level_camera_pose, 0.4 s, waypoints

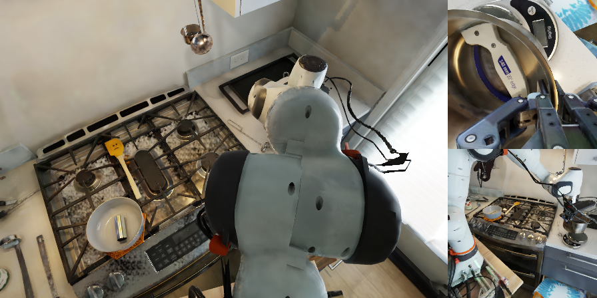R 233 721 556, 5 98 17, -22 18 -96, 11. Camera 903, 0 84 54, 100 0 0
R558680389505598517478518404011

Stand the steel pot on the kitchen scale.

R566686394503599516478516404000
